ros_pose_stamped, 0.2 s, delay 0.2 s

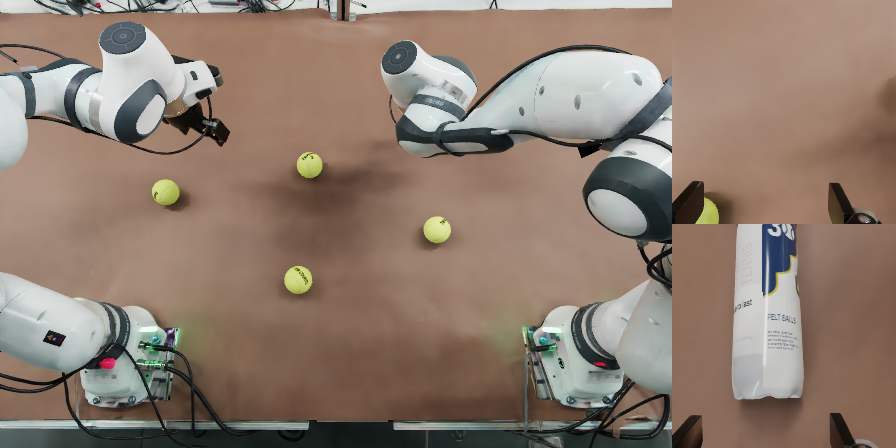R 507 -213 107, 14 -36 -92, -93 -37 1, 85. L 431 332 199, 10 -4 -99, -33 -94 0, 85. Camera -72 20 1047, 32 1 -95, 0 -100 -1
right_pose: {position: {x: 0.5065, y: -0.2134, z: 0.1068}, orientation: {x: 0.812, y: -0.551, z: 0.159, w: 0.111}}
right_gripper: {position: 0.0848}
left_pose: {position: {x: 0.4307, y: 0.3320, z: 0.1994}, orientation: {x: 0.985, y: -0.165, z: 0.051, w: 0.011}}
left_gripper: {position: 0.0846}

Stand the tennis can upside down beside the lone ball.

right_pose: {position: {x: 0.5096, y: -0.2120, z: 0.1046}, orientation: {x: 0.806, y: -0.551, z: 0.175, w: 0.125}}
right_gripper: {position: 0.0852}
left_pose: {position: {x: 0.4305, y: 0.3320, z: 0.1994}, orientation: {x: 0.985, y: -0.166, z: 0.050, w: 0.010}}
left_gripper: {position: 0.0850}
